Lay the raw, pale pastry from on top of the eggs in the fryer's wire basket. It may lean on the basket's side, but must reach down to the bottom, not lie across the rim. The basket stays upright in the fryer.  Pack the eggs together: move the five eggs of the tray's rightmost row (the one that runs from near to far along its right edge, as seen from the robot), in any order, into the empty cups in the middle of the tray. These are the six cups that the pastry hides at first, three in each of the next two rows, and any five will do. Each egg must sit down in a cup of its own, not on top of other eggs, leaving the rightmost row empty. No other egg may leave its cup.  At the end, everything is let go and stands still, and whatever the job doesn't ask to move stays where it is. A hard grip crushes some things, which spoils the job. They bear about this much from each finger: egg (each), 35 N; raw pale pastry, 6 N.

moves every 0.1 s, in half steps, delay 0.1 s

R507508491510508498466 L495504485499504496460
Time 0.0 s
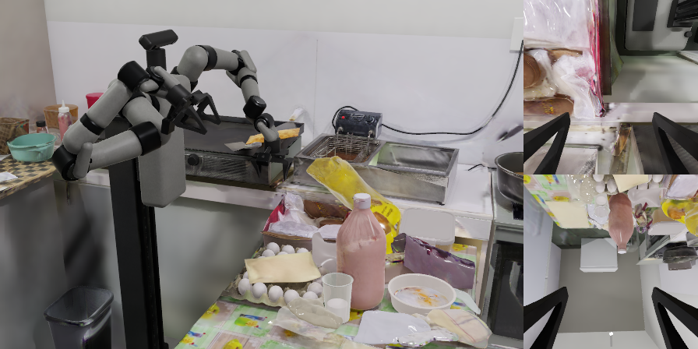C520 R467603622574562475533497594090e374624615 L509676724501600501406501534089e478588792

R514514484523516498466 L485508469497510492460
R524528472541530496481 L477512442495518485460
R530536466552538496500e476510517 L465516426492522484470
R531542461554540495500e474506516 L461518416490524484486e537524455
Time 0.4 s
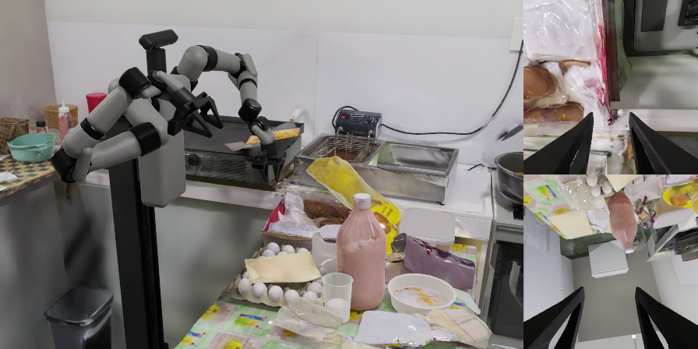C520 R472608615571566478554469578055e372626617 L505679711512599495411513545025e482593786

R530540459554540495500 L466516419491524482500e538522446
R531538461554538495500 L475510420493522479500
R531538461554538495500 L477510419492522477500
R531540463554540495500 L473514418490524478500
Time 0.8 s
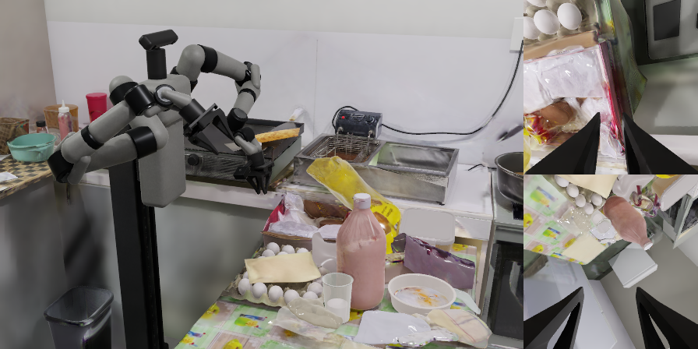C520 R478614608569571483569445547055e370628618 L500681697523596487421526555023e488599777

R529540464554540495500 L465520421491524482500
R526544467552540496500 L471516419491522480500
R526546471552540496500 L467518421493524479500
R520552480552540498500 L465518421493524479500e518532421
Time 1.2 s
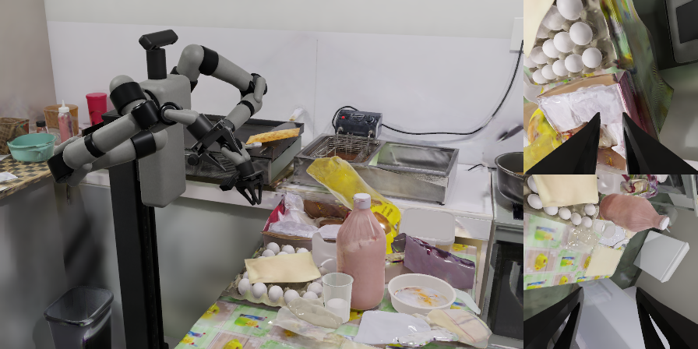C520 R482622598568573489573432499055e370628618 L494685681534591477435541565023e493607764

R517558481551542501500 L466518419491522480500
R510566486549542501500e508512497 L466516419488522479500
R505570490550542503500e508516499 L465518421488522479500
R499566492549544501500 L464524424485518478500
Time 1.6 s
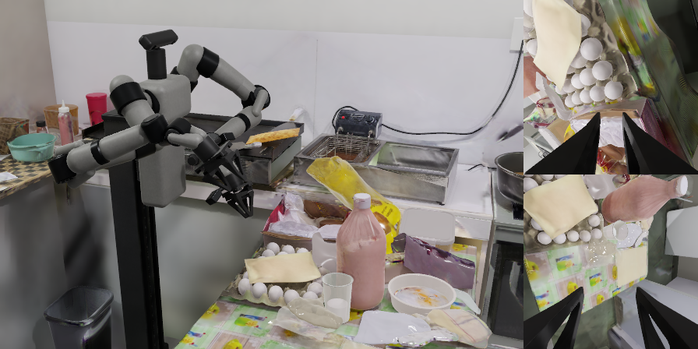C520 R484639594563577497564445447055e371630617 L488690663544581462455556569023e493617747

R497564486548546502500 L468524422482514475500
R492578496548544504500 L467528431480510473500
R490578495546544504500 L469528439475506473500
R487578494547546506500 L473530450472500476500
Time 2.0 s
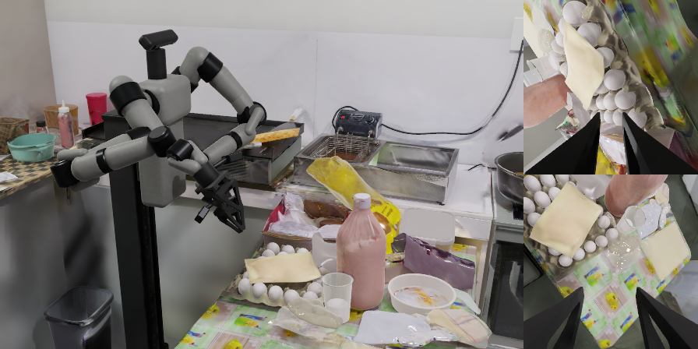C520 R482653592561579502545468417055e372633618 L484694650555566449470572562023e489629738

R487578494549546506500 L474534463473496478500
R488576490548548504500 L476534470473492478500
R487576488546548504500e520532508 L480532473471490479500
R487574488547548506500e523536511 L482530473470490481500
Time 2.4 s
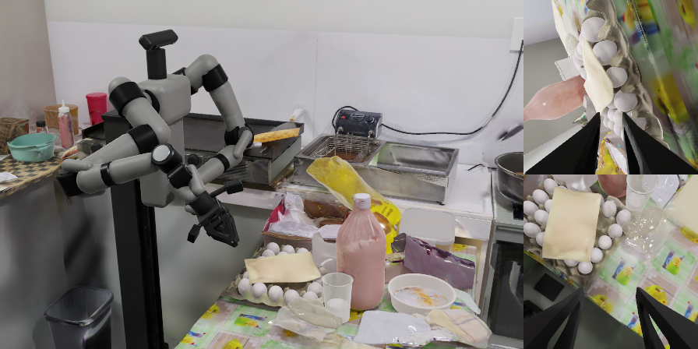C520 R479671591559580510514502401055e375640619 L482700644568544441482588544023e477645735

R487576488547548506500 L480532473472492482500
R494556494537536503500 L479526482480494486500
R499534496526524501500 L481518488487498492500e435544509
R503510497512512498500 L488504490492500496500e462526512
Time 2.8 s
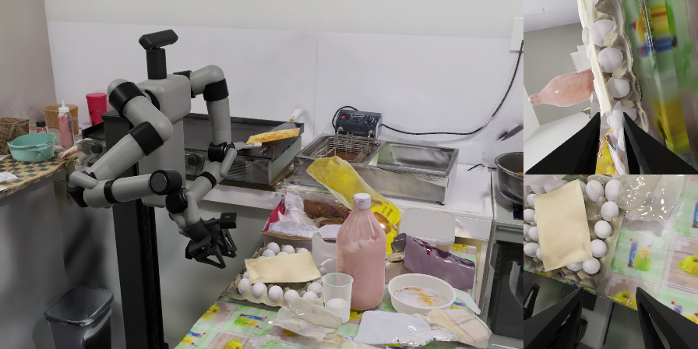C520 R476684589558580515487528405055e379646623 L480704639575525439492596528023e464657734

R504502501e501498497 L488510502
R503500503e498492494 L491510505
L498506505
L496506506
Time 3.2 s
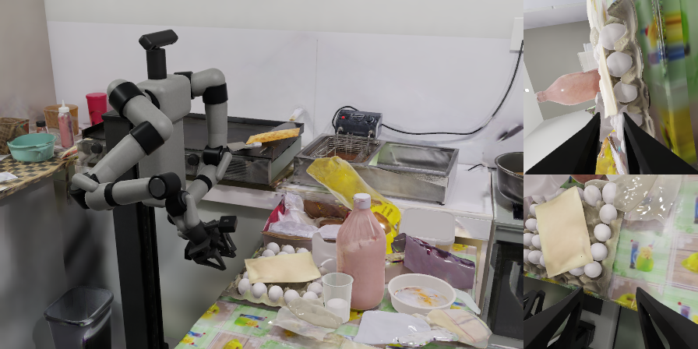C520 R477684589560578516485530406055e380647623 L480704638576524439491596527023e460659735

L495506504
L497504503
hold
hold
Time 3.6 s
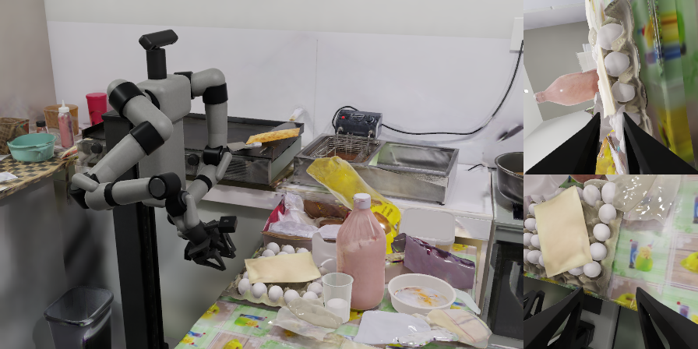C520 R477684589560579516485530406055e380647623 L480705639576525439490596528023e460659735

hold
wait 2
L519510482490502497500
L539520467483506493500
L545516467487502494500
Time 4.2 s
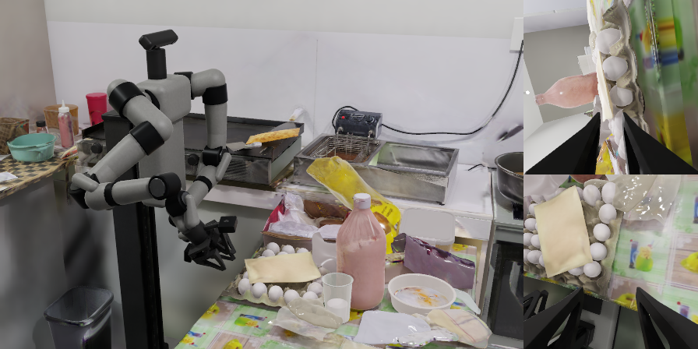C520 R477684589560579516485530406055e380647623 L483708637574521437493597524023e459660735

L531496461490502495500e478512480
L517486460491502499500e479510482
L509494467
L510494475
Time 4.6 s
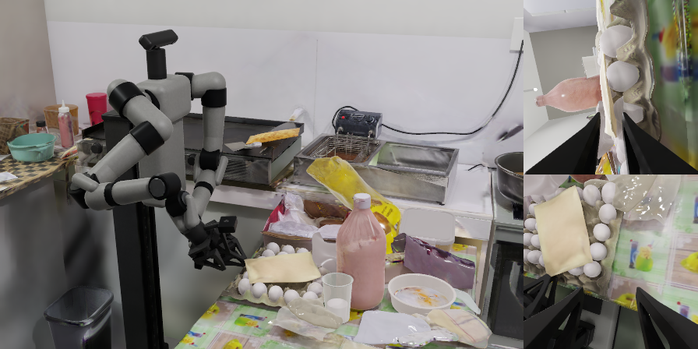C520 R477684589560579516485530406055e380647623 L488708630574517435495598519023e456662732

L516484475
L525482476e489506493
L532486478e486508497
L534488483
